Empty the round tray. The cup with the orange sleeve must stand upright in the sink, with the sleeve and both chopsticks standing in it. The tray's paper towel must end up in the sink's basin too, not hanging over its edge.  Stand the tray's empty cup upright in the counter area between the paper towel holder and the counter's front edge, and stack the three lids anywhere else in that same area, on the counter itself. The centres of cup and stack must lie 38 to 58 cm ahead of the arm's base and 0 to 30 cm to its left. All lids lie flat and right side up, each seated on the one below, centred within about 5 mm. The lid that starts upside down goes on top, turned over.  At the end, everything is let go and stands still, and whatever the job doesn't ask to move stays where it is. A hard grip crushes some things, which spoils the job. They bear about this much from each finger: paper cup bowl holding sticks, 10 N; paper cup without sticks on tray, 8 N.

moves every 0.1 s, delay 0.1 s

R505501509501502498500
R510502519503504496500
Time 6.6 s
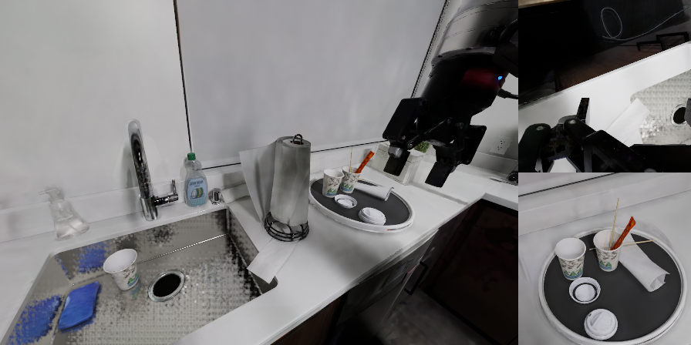C525 R557533315477596482405474484088e654467238

R520503539506509492500
R529504557509513488500
R535504572511516485500
R537504579512518484500
R536505583513519482500
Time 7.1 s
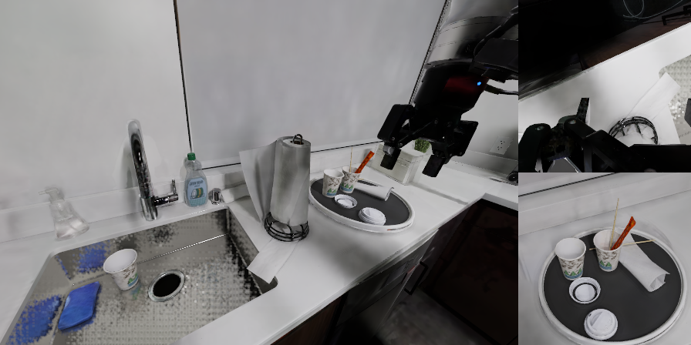C525 R567535330486599493401486493088e649465240

R535505584513519482500
R532505585513519481500
R530505586512519482500
R526505588512519483500
R522506590512518484500
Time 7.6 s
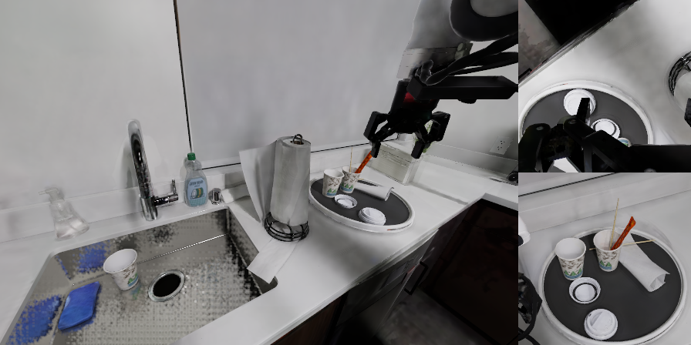C525 R581537359509599510402508515088e638461251

R517506588511517484500
R513506585511517485500
R508504570509514488500
R504503556507511492500
R501500536504507495500
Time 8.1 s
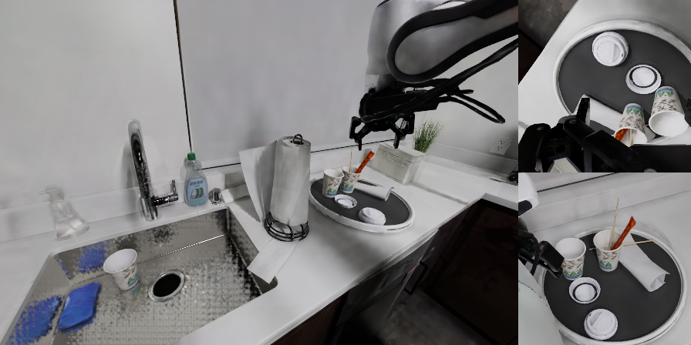C525 R589540387531593520409523536088e630459271

R501497520502505497500
R501494509501503498500
R502493503
R503494501
R504495501
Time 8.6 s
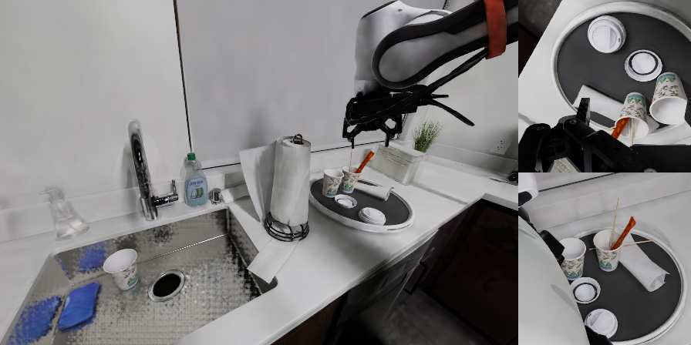C525 R588541394533592521411523540088e629460280

R504496501
R503498501
hold
hold
hold
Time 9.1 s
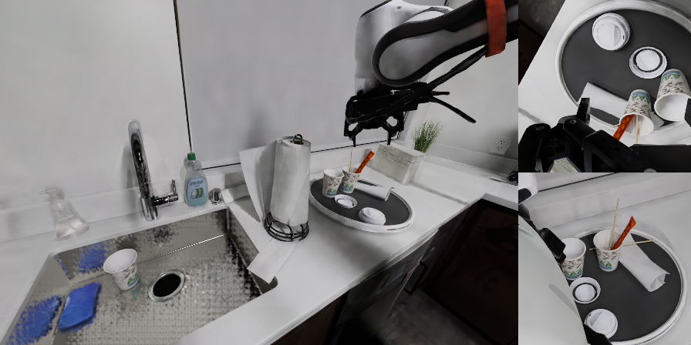C525 R589540394535591521412524541088e629460280

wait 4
R498509507504498500500
R496519515509496501500
R491538528517493502500
R490554536524490503500
R489566540527488503500
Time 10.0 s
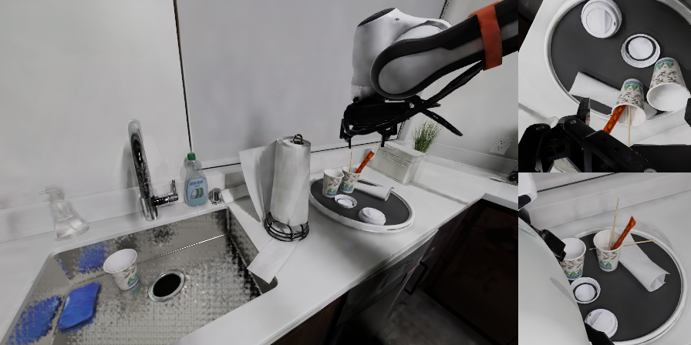C525 R587544401534588532411520540088e629460282

R488571540528487503500
R489567536527488504500
R489552525520490505500
R489547522518490505500
R489534517513492505500
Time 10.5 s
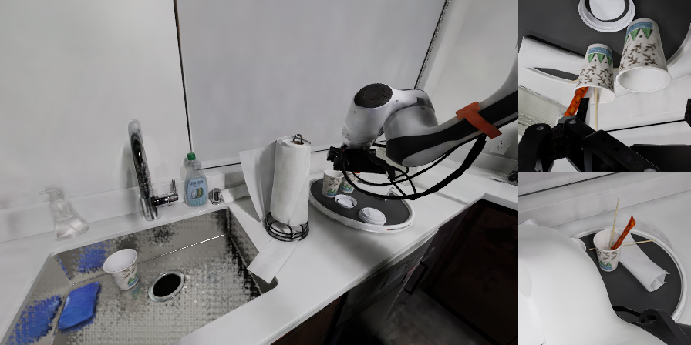C525 R585566416528571565406507533088e629463293

R492538521510493504500
R495546526505495504500
R497545528502496503500
R499544527499498503500
R498532518498498502500
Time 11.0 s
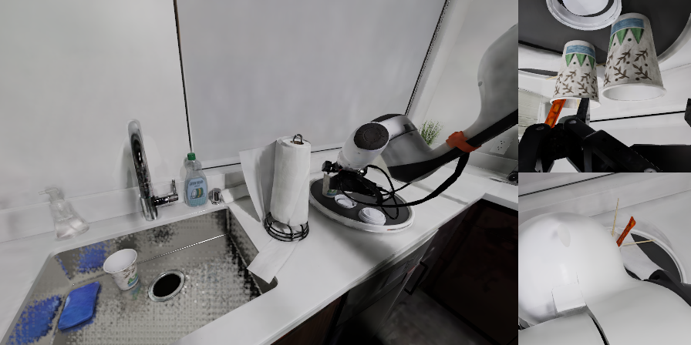C525 R584579425522562575404501528088e629467306

R496519509
R495509502
R495503498
R496501496
R497502495
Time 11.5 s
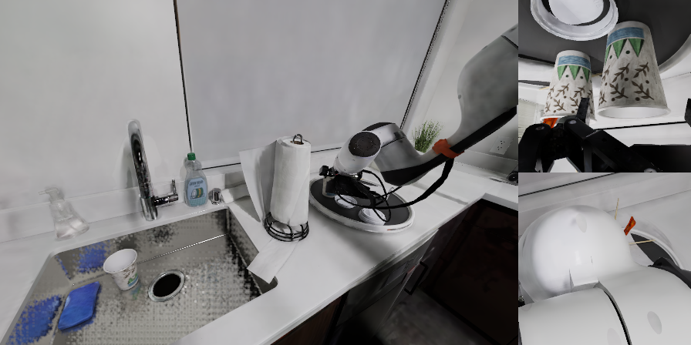C525 R584585430521563574404500527088e629471314

R498502495
R500501496
R501501497
R502500497
R502500497
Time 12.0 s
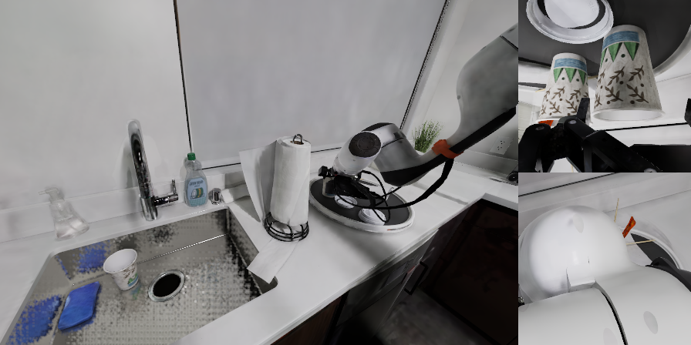C525 R583586429520564574403500526088e629472314

R502499497
R501498498
R501497498
R501497499
R501498499
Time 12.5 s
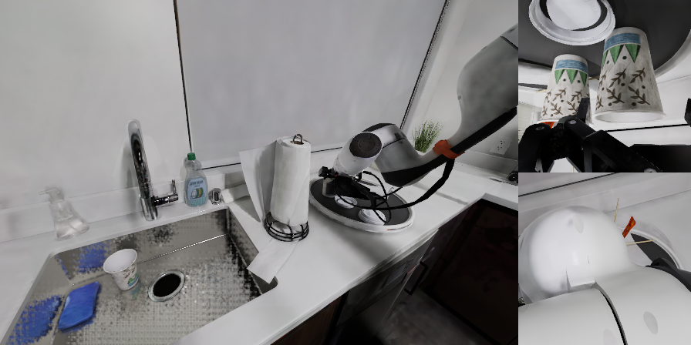C525 R584586429520564574403500526088e629471313

hold
hold
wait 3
R501506507
R502511514
R504520525
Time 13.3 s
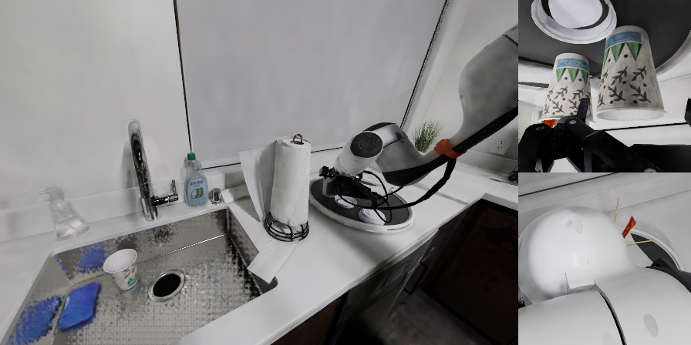C525 R584585429520564574403500526088e629471314

R503528535
R502533541
R500535542
R498532537
R497528531
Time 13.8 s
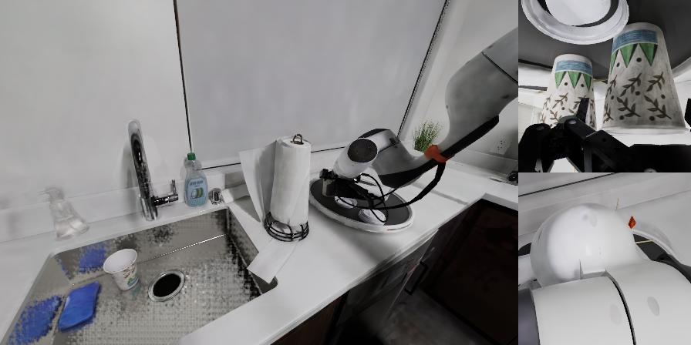C525 R588592437521563574404501526088e630476320

R496520523
R495513516
R495509512
R495506509
R495506508
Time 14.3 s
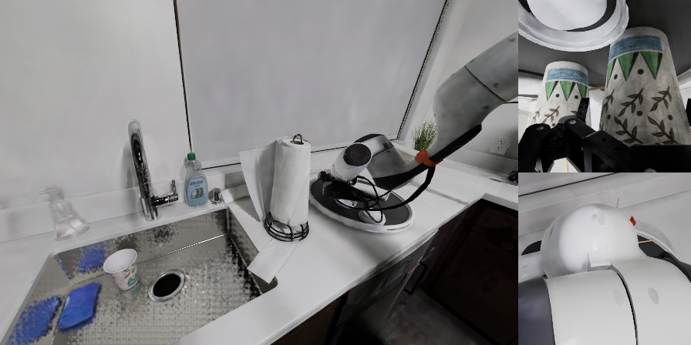C525 R588596442521564574404501526088e630481326

R496506508
R496506507
R497506505
R498504503
R498501501
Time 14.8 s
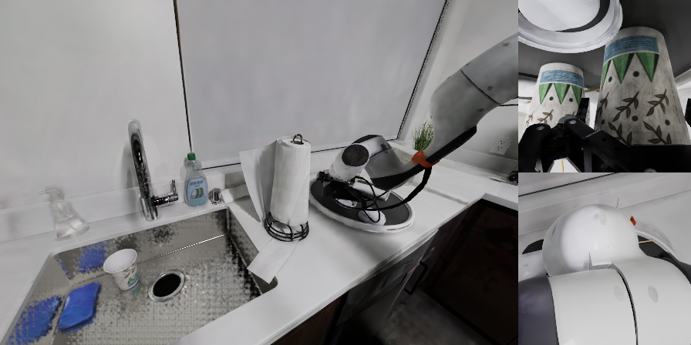C525 R587598444520564574403500526088e630482327

hold
R500498499
R501498498
R501498498
R501498498
R501498498
R501498498
R501498498
R501498498
R501498498
R501498498
R501499498
R501499498
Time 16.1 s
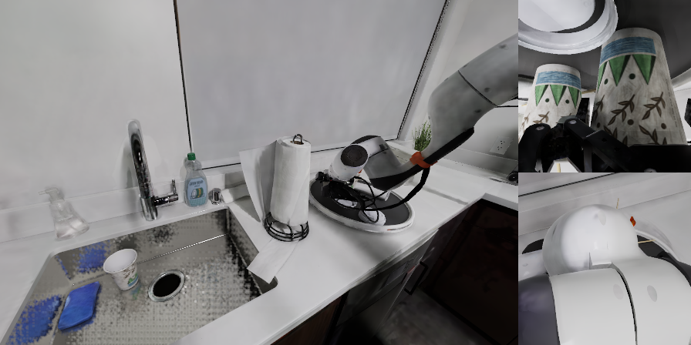C525 R587598444520564574403500526088e629483328

R502500498
R502500498
hold
hold
hold
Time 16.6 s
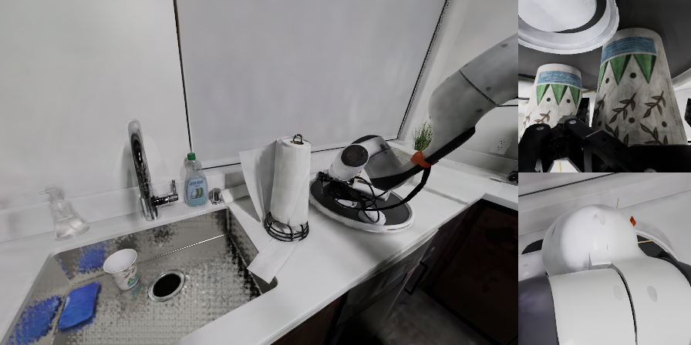C525 R587598444520564574403500526088e629482328

hold
hold
R501500501500501500490
R501500501500501500490
R501500501500501500493
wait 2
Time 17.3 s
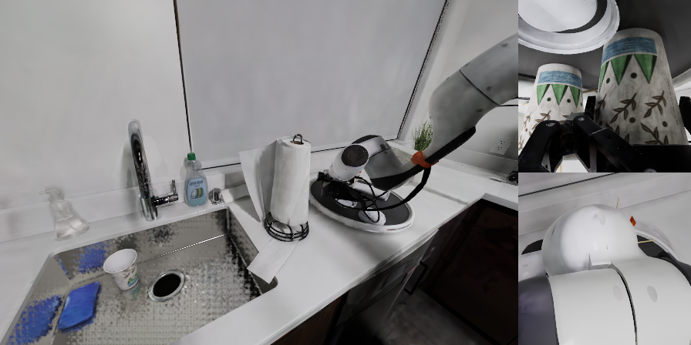C525 R587598444520564574403500526077e629482327

hold
hold
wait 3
R501495502
R502489502
R503483503
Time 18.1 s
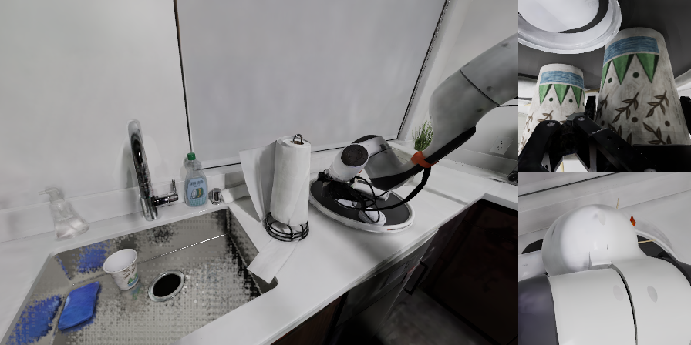C525 R587598444521564574404500527077e629482327

R504480504
R502474502
R501469500
R499468498
R498469497
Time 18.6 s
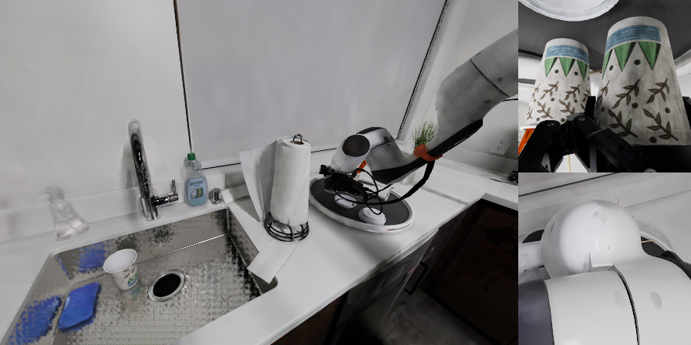C525 R589589446523563574404501528077e630479324

R498479495
R498490494499497501500
R498499494499498501500
R498503494499498502500
R498503495
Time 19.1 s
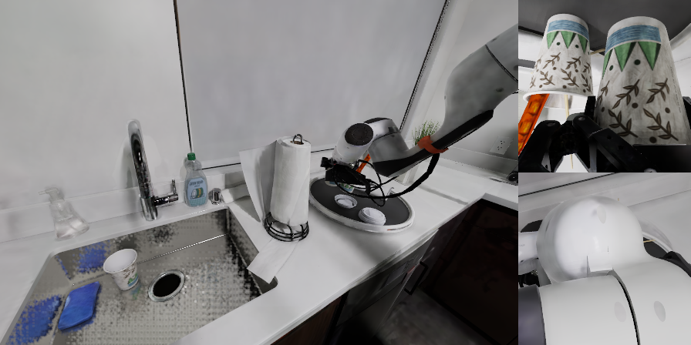C525 R589582446522563575404501528077e630476321

R498502496
R498501497
R499500498
R499499499
hold
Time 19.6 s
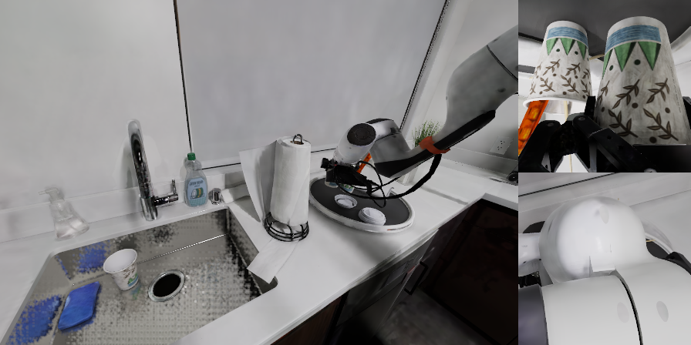C525 R589583445520564574404500527077e631476320

hold
hold
hold
hold
hold
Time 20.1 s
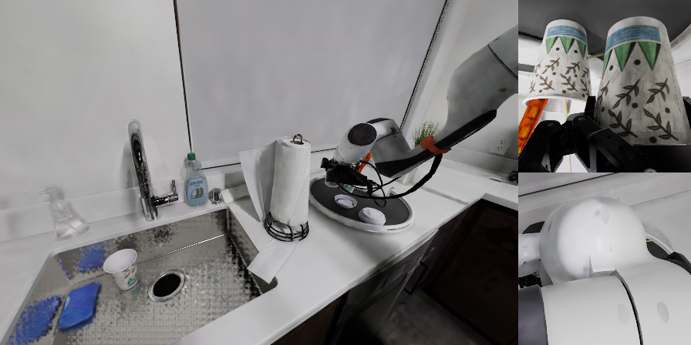C525 R589582445520564574403500526077e631476320

R500500489
R500500478500499500500
R499500455
R500498436500498499500
R501496419
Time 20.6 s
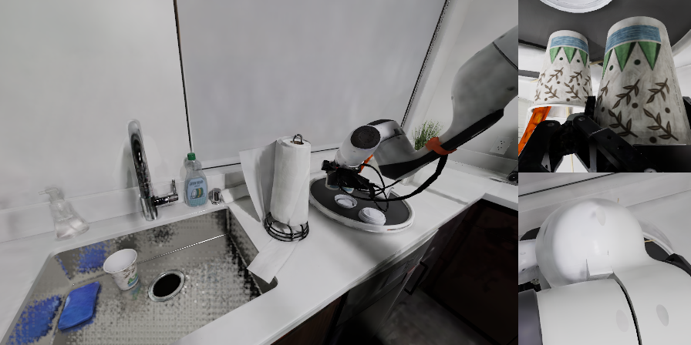C525 R588584439519564574403499525077e631473316

R503493409501498499500
R502492404501498499500
R501490403502498499500
R493490405502498499500
R486491407503497499500
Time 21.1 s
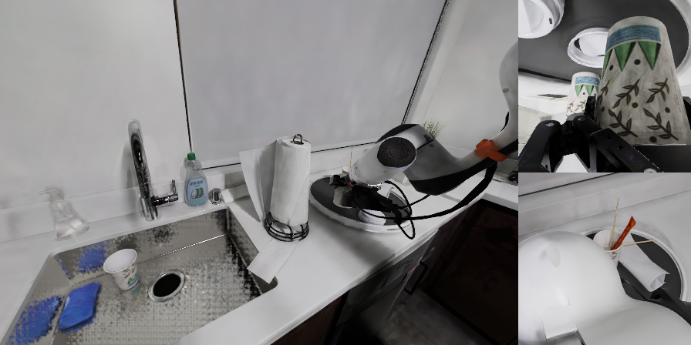C525 R586586407516566574402500521077e629464297

R474492412503498499500
R465494417502498499500
R454495428503499499500
R444497437503499499500
R436500445503499500500
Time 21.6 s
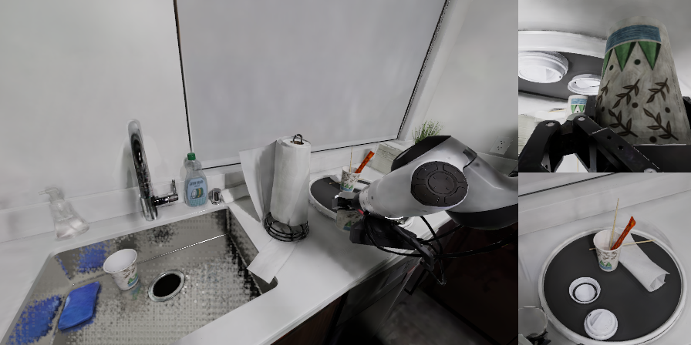C525 R574587374512565575401500516077e627460278

R431504449
R437513459
R442522467499500500500
R459534481
R474543492497502500500
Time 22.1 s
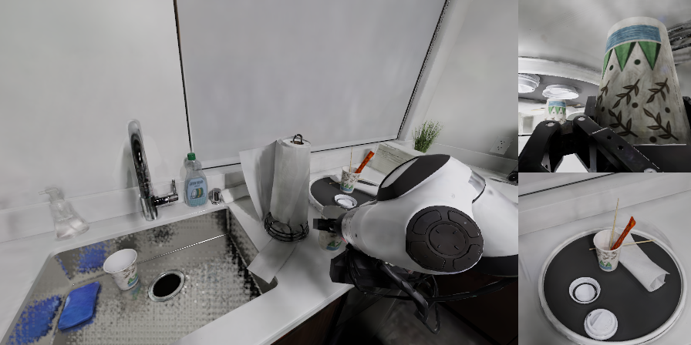C525 R554589356509562578401499512077e622461278

R484543497498502500500
R488539498
R488527499
R488515500
R488506502
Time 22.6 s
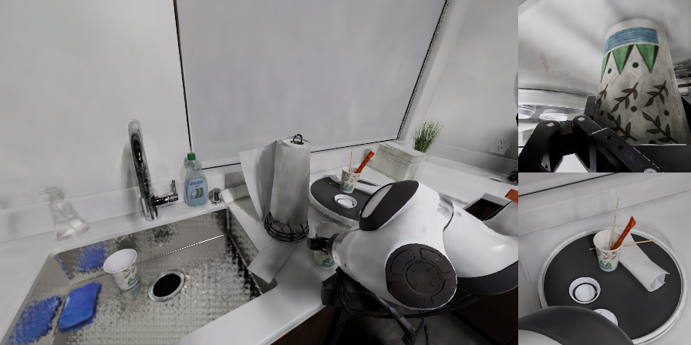C525 R553601353510564576401500513078e616465291

R488501503
R489500503
R489500503
R491501502
R494502501
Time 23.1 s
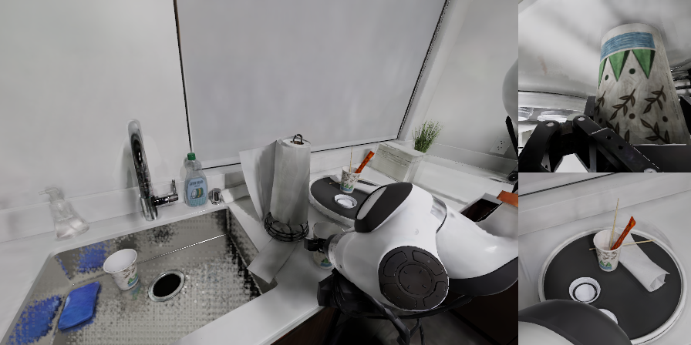C525 R551602354510563577401499513078e615466293

R497502501
R500502500
hold
hold
R502498500
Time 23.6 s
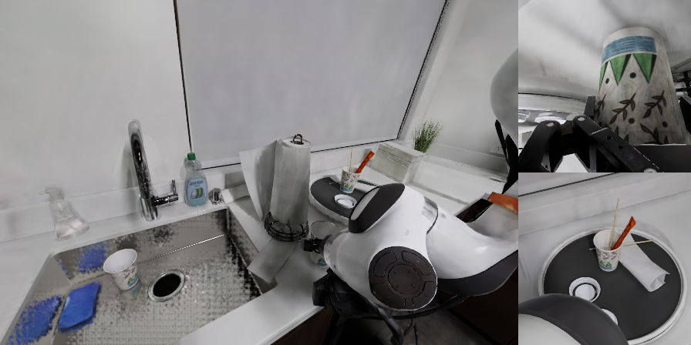C525 R549603354510564577401499514078e614467295

R501498500
R501498500
R501498500
R501498500
R501498500
R501498500
R501498500
R501498500
R501498500
R501498500
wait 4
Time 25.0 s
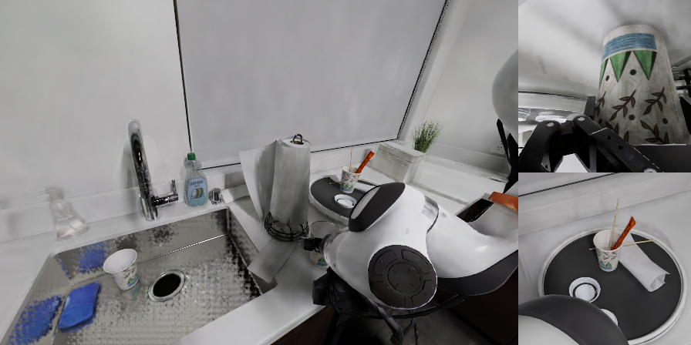C525 R549602354511563577401499514078e614466295

R501501499
R501501499499500500510
R501501499499500500510
R501501499499500500507
hold
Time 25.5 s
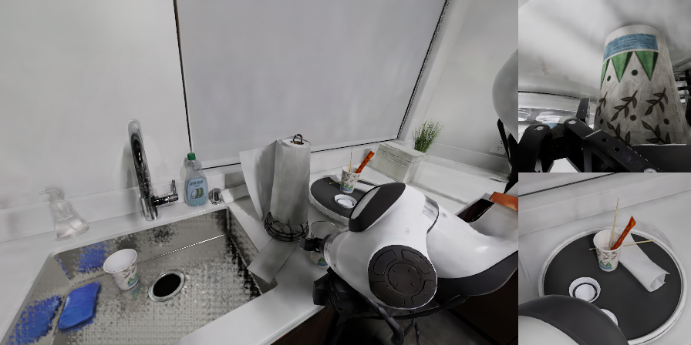C525 R550602354511563577401500514088e614466295

hold
hold
hold
hold
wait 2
R499493493
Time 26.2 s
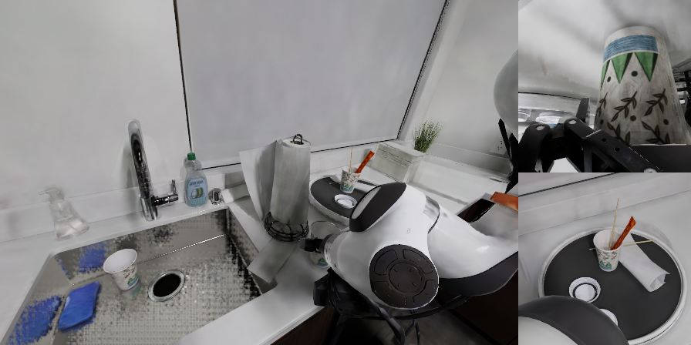C525 R550602354511564576401500514088e614466294

R498487485
R496473474
R495462466
R505447472499497496500
R516435480496495491500
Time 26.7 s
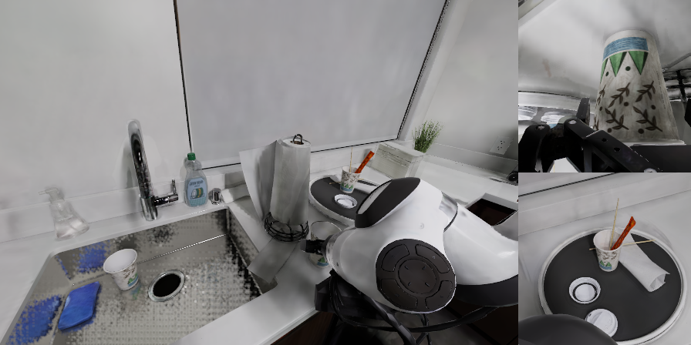C525 R548597347512567574401501515088e617464286

R535431504491491485500
R550430523488488480500
R560437539484486477500
R565444546480486474500
R563457555476480473460
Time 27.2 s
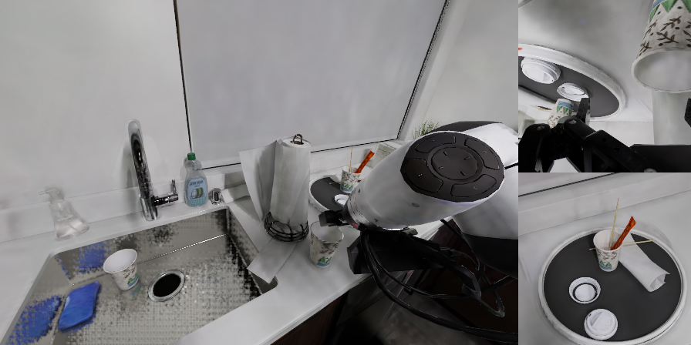C525 R561575351520573565403523505088e631459261

R559468562474475473460
R551484572473469474460
R543496579472465476460
R534508586472463478461
R529518591472463479470
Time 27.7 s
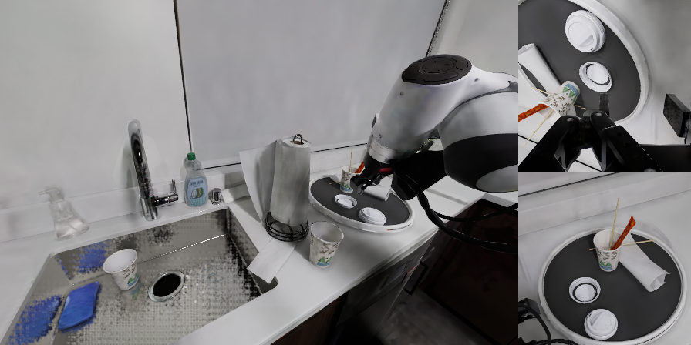C525 R581563373524583551417545466051e638459262

R525524594472463480480
R522528595473464480489
R518531596473464481500
R515533595473464480500
R510538595475467480500
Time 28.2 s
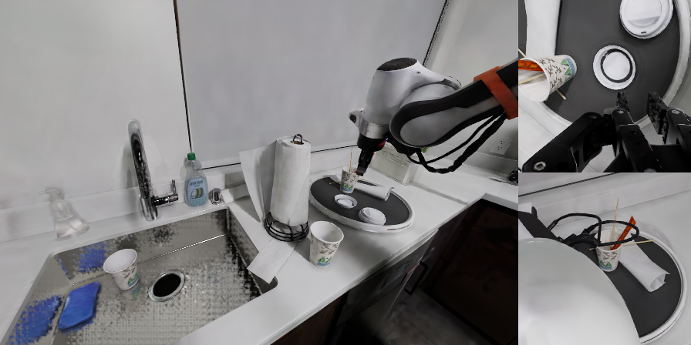C525 R592565404522591536455542421026e632461285

R505542595477469481500
R496549593480472482500
R491554592482474484500
R485558590484475485500
R482561589485476485500
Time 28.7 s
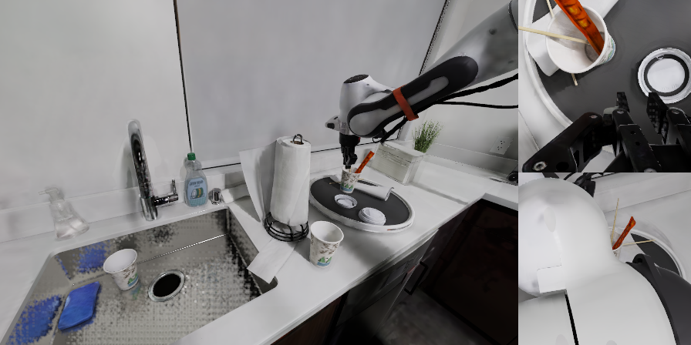C525 R594573436528592527498529404026e623474315

R484563579486480486500
R487564570488483485500
R494561552491490486500
R499557537494494486500
R501544522496498489500
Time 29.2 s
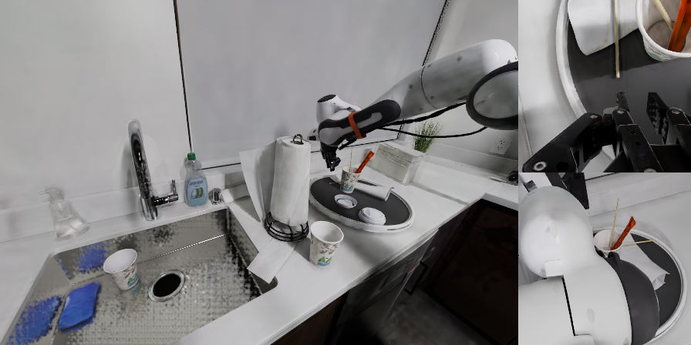C525 R590589461533591524525516405026e615500337

R501531511497500491500
R501520504498501492500
R502515500498501493500
R503514497498501493500
R503517495498501493500
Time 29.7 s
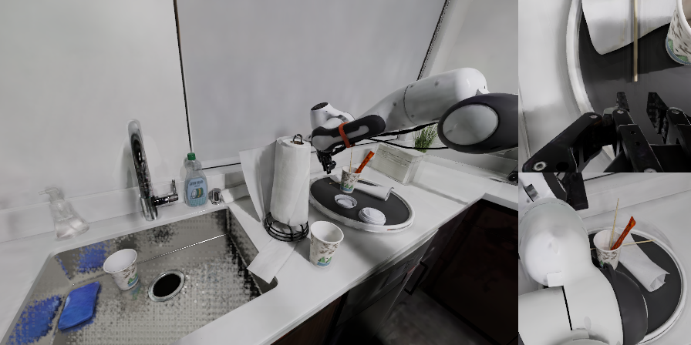C525 R590594466536590523528514405026e612511342

R502517496498501494500
R502514497499501496500
R502507499
R502501501
R502497500
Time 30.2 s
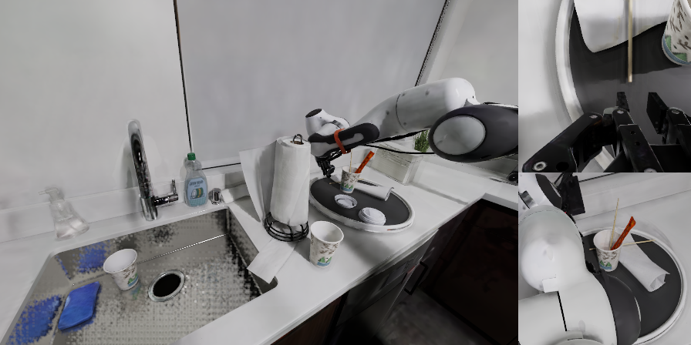C525 R590599465541589521529509405026e610515343

R501496500
R500498498
R500499498
R500500497
R500500497
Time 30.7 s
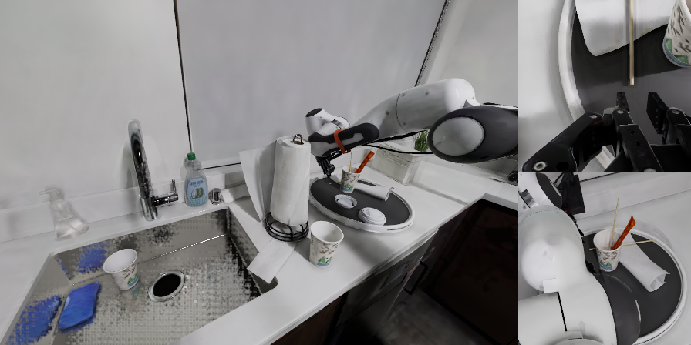C525 R590598465542588522528511405026e610516343

R500500497
R500500497
R500500497
R500500497
R500500497
R500499498
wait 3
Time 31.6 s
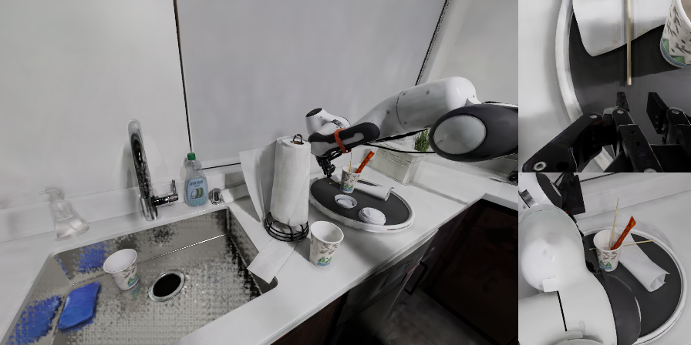C525 R591598465542588521528510404026e610515343

hold
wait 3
R506509506
R513517509
R521527513
R526535516
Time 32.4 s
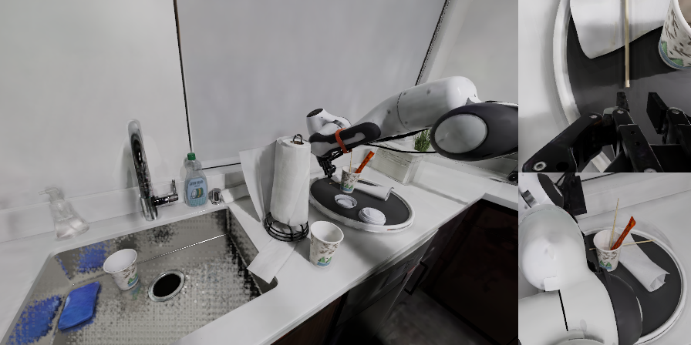C525 R592599465542589521527510404026e611515343

R522534514
R517530512
R510523509
R507519507
R504512507
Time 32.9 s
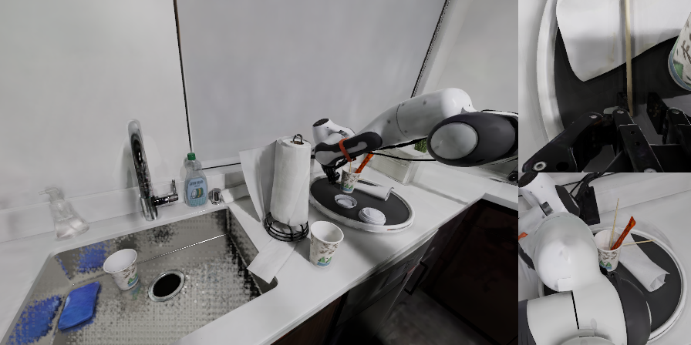C525 R600609467541589520526510404026e614519345

R503508507
R503505507
R503503507
R503503507
R502503506
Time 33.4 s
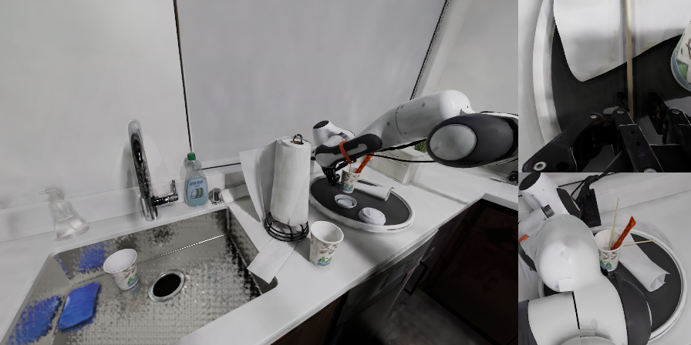C525 R600611467540589520526510404026e614519345

R501503505
R499501504
R498501503
R498501502
R498501501
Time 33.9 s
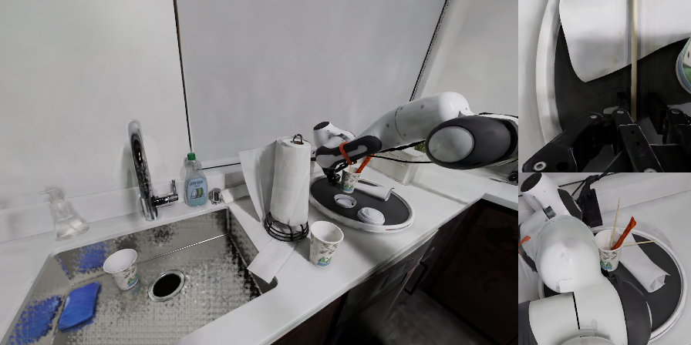C525 R601611468541589521528510404026e614520346

R498501500
hold
hold
hold
R500501498
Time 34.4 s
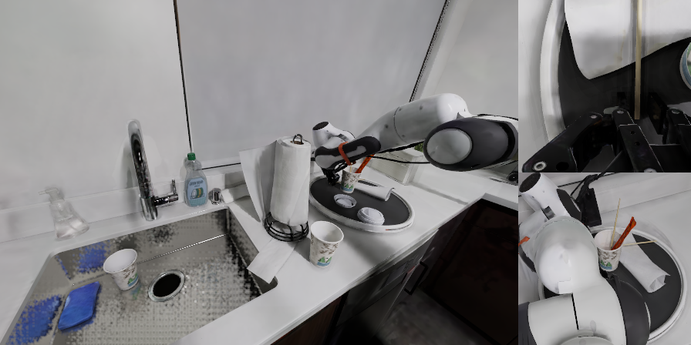C525 R600611469541588522528511405026e614521346

R500501498
R500501498499502501474
R500501498499502501474
R500501498499501501478
R500501498499501501487
hold
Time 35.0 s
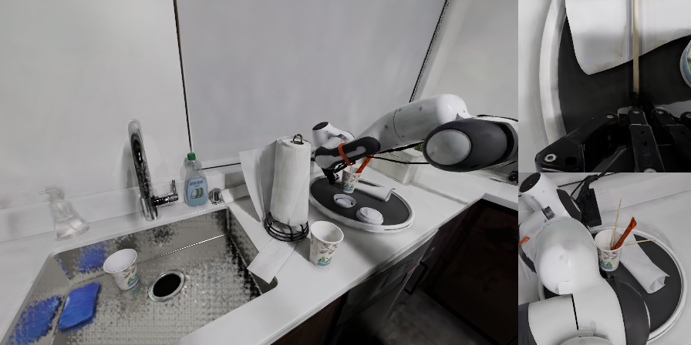C525 R600612469541588522528511405004e614521346

hold
hold
hold
hold
hold
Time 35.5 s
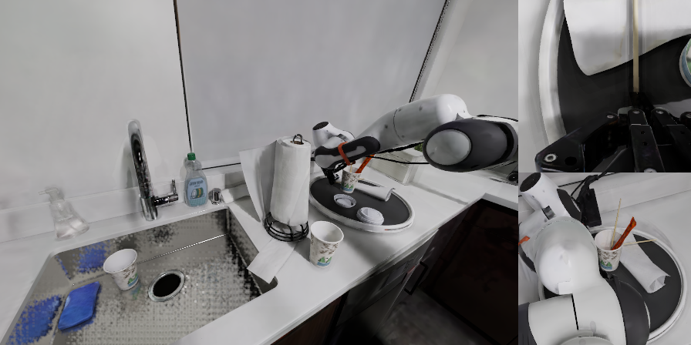C525 R600612469541589522528510404004e614521346

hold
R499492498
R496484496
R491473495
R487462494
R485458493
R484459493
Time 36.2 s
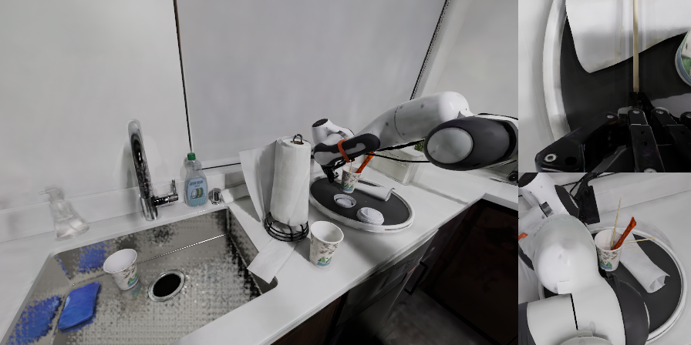C525 R598608468541589521527510404004e613520345

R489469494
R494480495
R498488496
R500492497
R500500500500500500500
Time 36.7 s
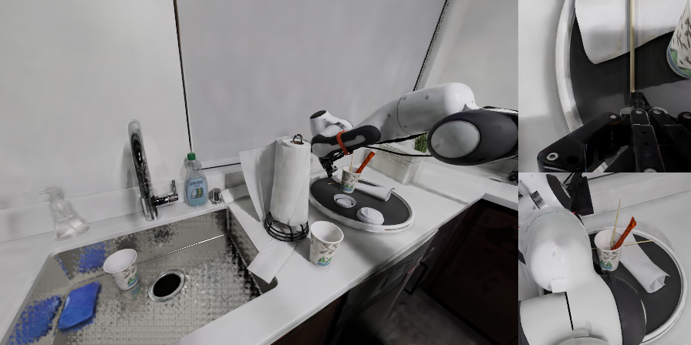C525 R595601467540589521527510404000e612517344

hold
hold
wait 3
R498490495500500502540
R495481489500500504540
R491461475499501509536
